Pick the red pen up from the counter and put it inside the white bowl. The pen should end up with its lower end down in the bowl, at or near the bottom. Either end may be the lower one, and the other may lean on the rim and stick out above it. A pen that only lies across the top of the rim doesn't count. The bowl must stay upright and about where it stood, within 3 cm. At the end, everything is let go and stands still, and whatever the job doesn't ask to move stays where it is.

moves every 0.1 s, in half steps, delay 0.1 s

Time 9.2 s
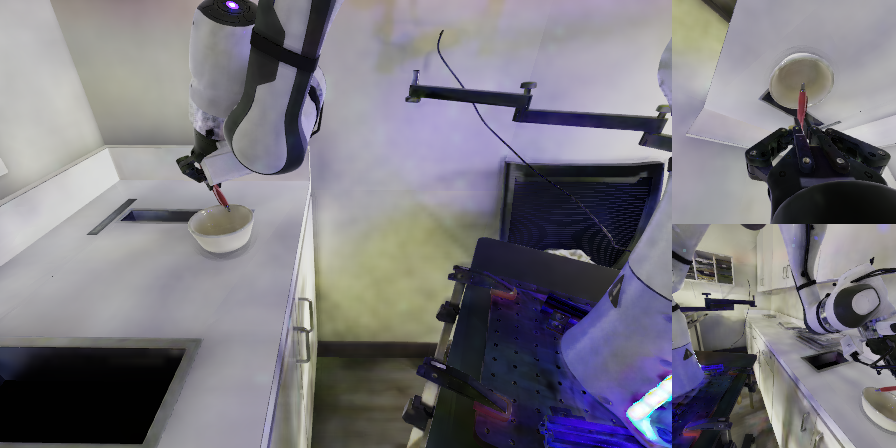C531 R438570400465584542424501435012e530450323

R479508509
R483510506
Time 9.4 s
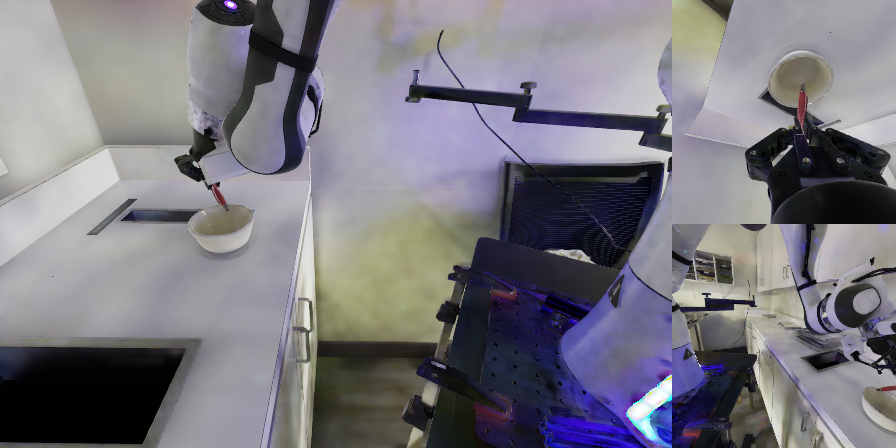C531 R437570400465583543423500436012e530450322

R488510505
R494508503
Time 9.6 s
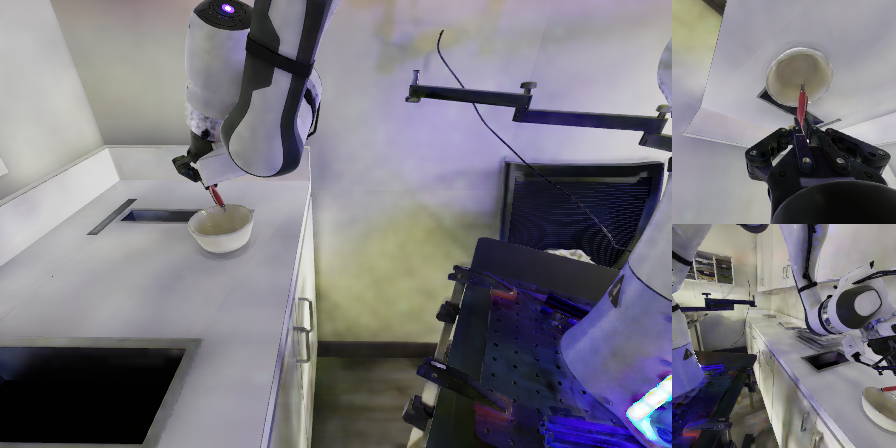C531 R436571400464583543423500436012e529451322

R496502502
hold
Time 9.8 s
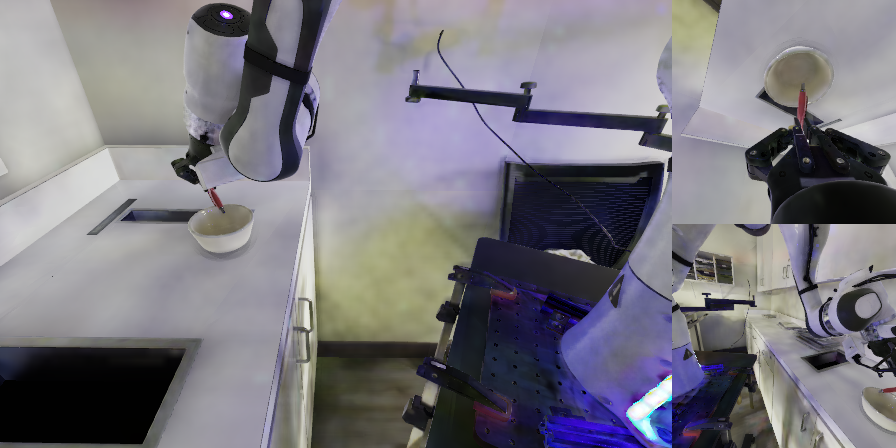C531 R435572401464582544423500436012e528452322

R502496501
R503496499
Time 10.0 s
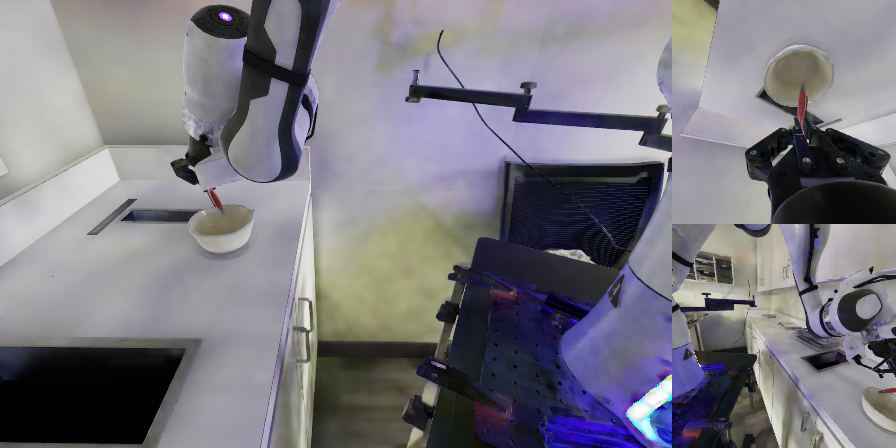C531 R435572401464582544423500436012e528453322

R504498498
R504498498
R504498498
R504498498
R504498498
R504498498
R506532497
R510564494
R508590493
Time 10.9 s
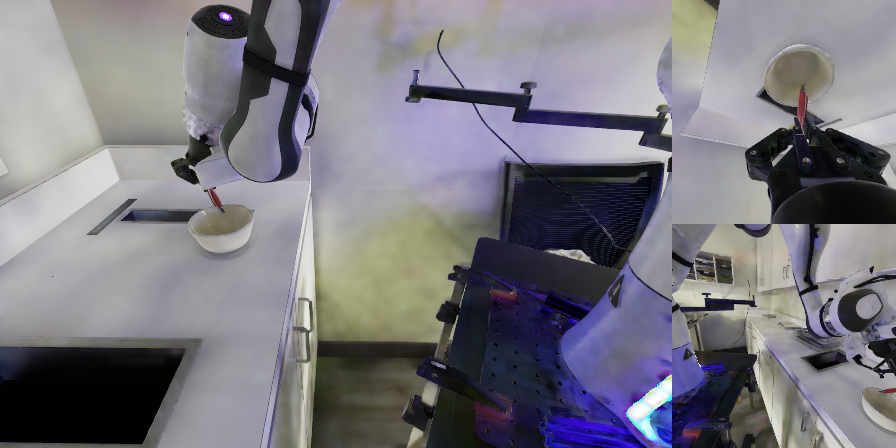C531 R435572401464582544423500436012e527453322

R505608496
R499598497
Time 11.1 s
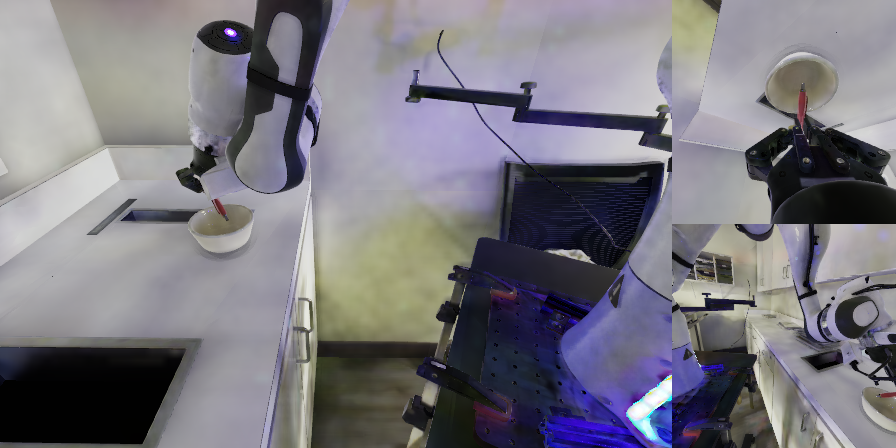C531 R436578400464583544423501436012e525456322

R492582502
R487552507
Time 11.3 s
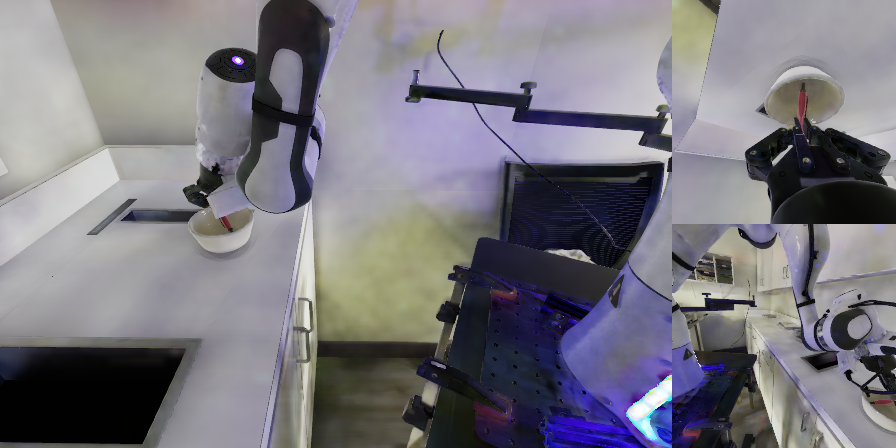C531 R438585400465583543423501436012e522460322

R484528507
R484514507
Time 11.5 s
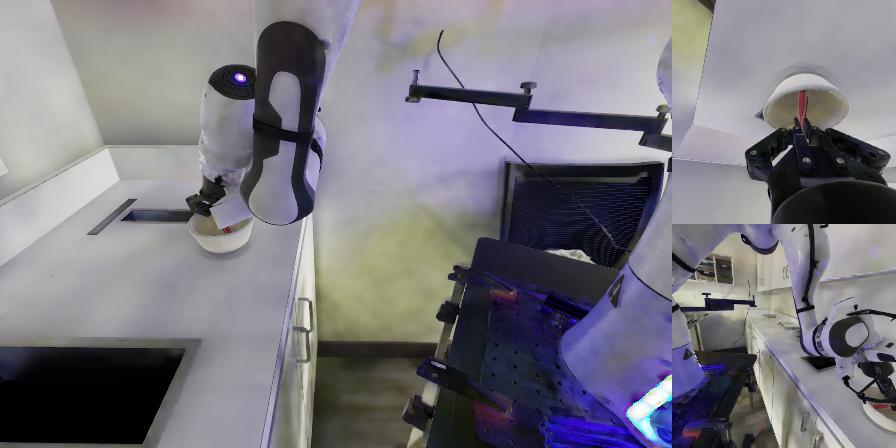C531 R438589400465583544424502436012e520463322

R487508507
R487508507
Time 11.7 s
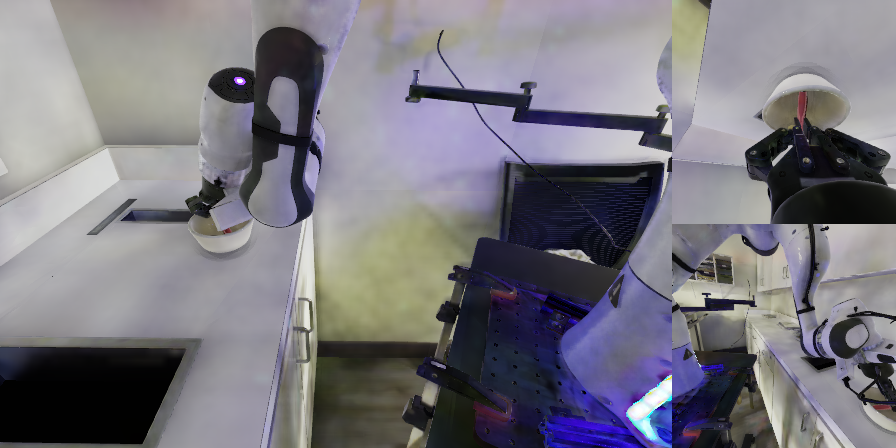C531 R437589400465583544424502436012e520463322

R490510506
R493510505
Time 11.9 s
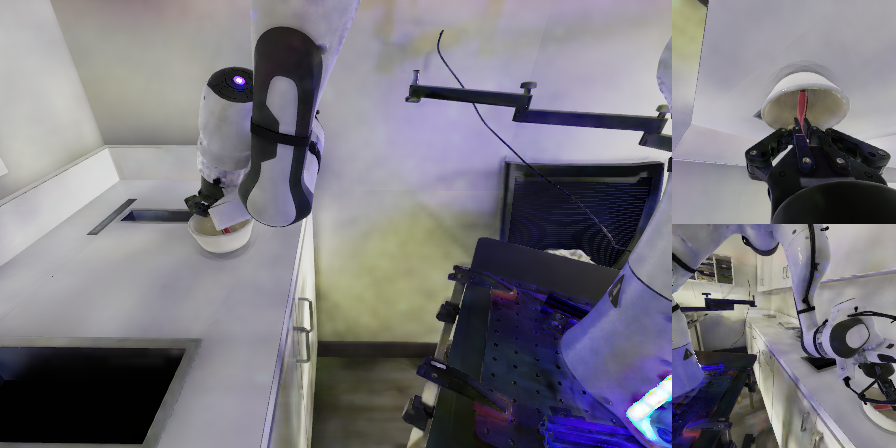C531 R437589400465583544423501436012e520464322

R494510503
R496506502
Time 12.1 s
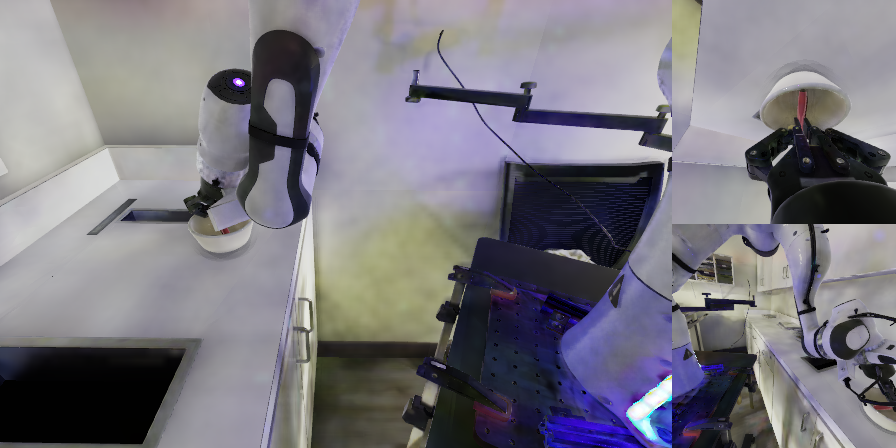C531 R436590400464583544423500437012e519464322

hold
hold
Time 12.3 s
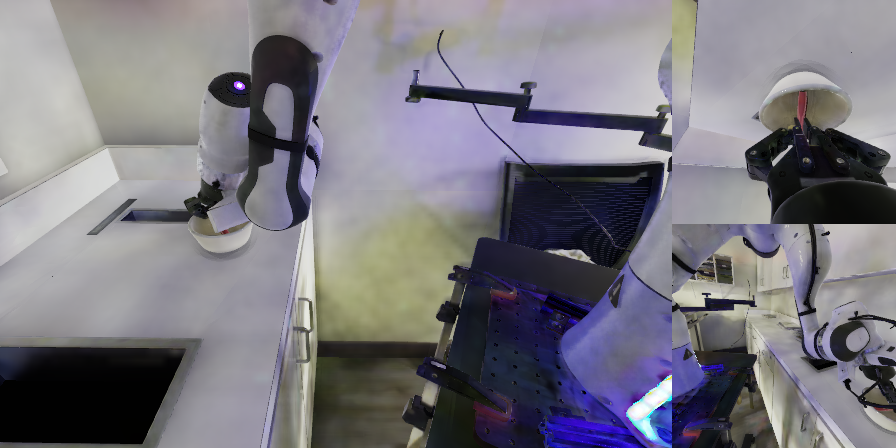C531 R436590400464582544423500437012e519465323

hold
hold
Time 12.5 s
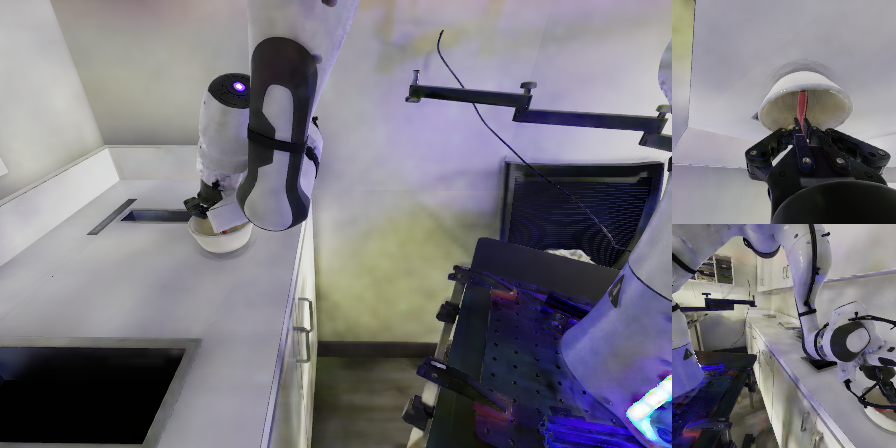C531 R436590401464582544423500437012e519465323

hold
hold
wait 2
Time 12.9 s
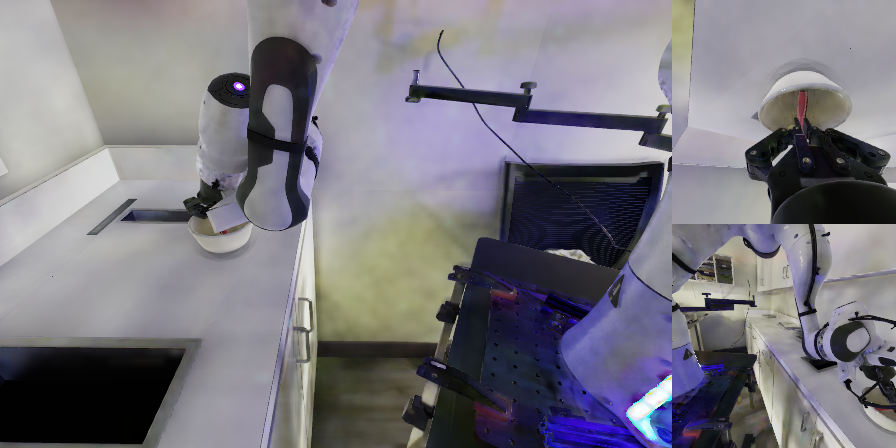C531 R436590401464582544423500436011e519465323

hold
hold
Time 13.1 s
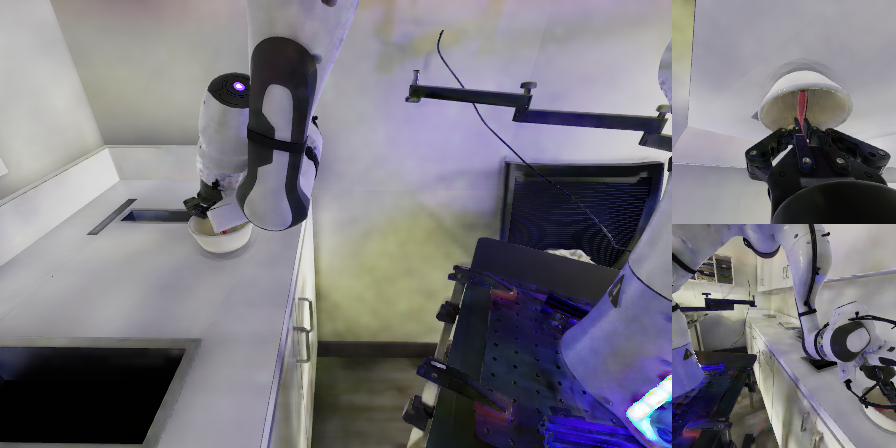C531 R436590401464582544423500436011e519465323

R503498499500500500524
R503498499500500500524
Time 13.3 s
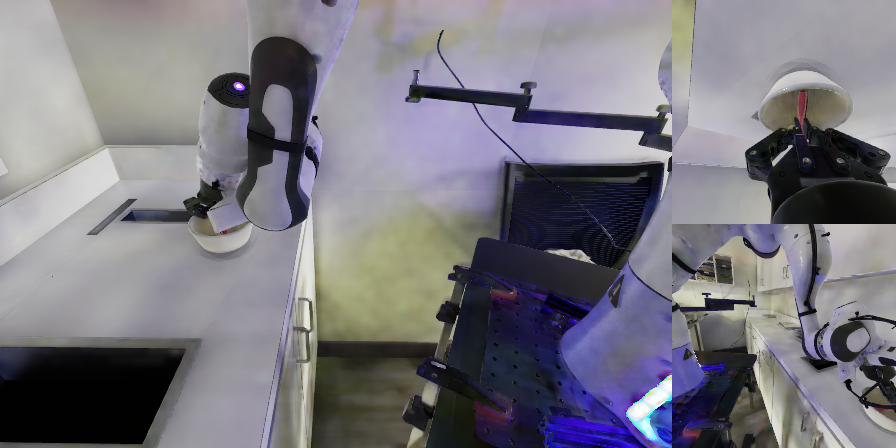C531 R436590401464582544423500436012e519465323

R503498499500500500524
R503498499500500500514
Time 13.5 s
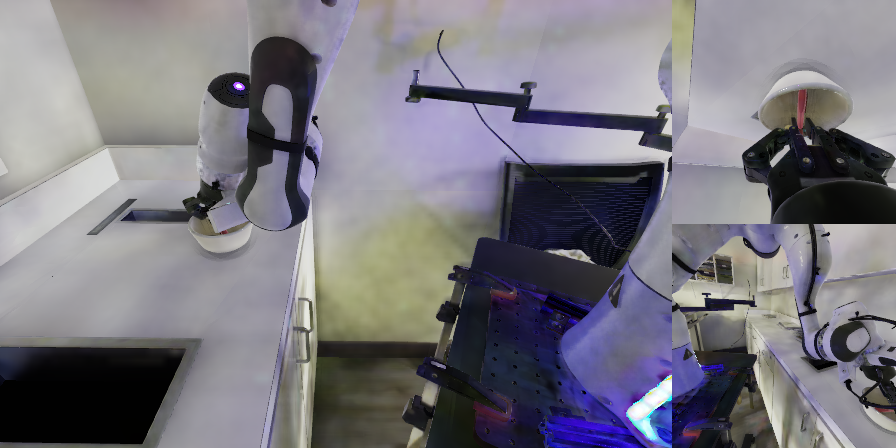C531 R436590401464582544423500436026e519465323

R503498499500500500505
hold
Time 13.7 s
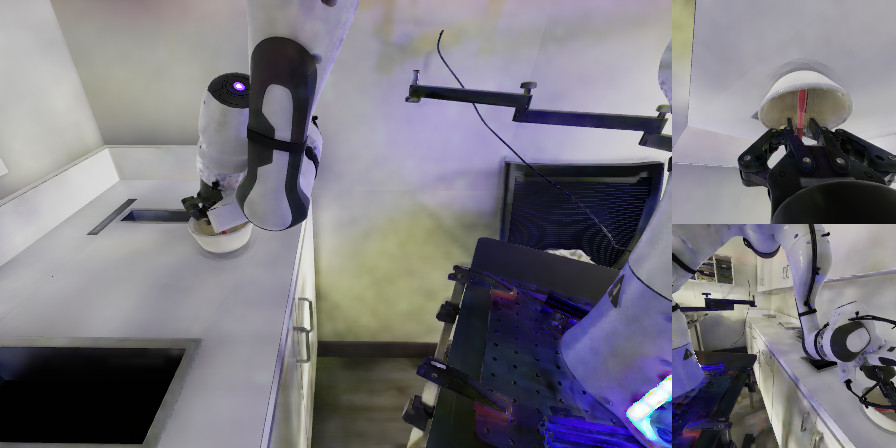C531 R436590401464582544423500436036e519465323

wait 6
R509482492
R514466483
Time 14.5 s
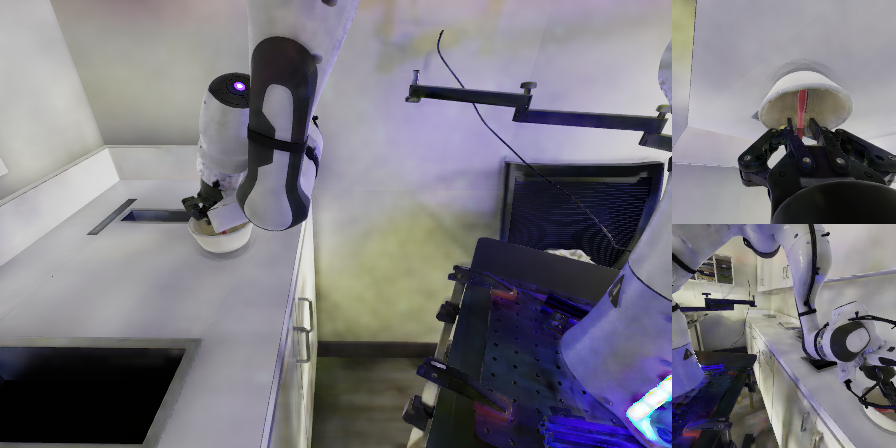C531 R436590401464582544423500436036e519465323

R522438473
R529416466
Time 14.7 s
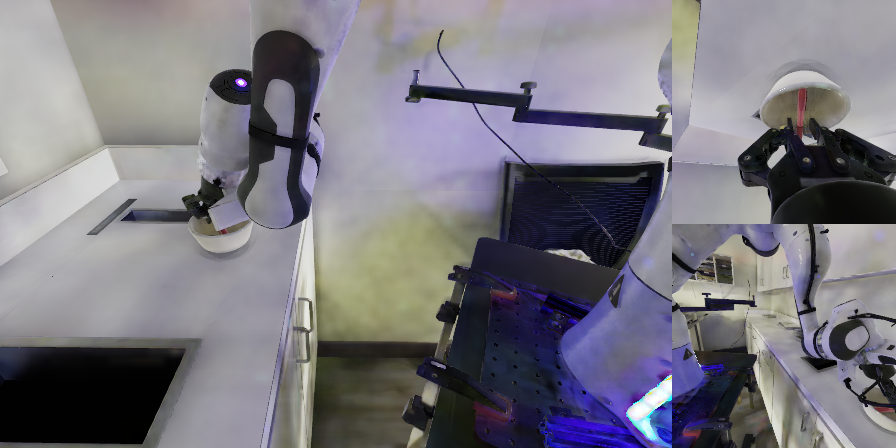C531 R436588400463582544423500436036e520463322

R532398463
R535388462
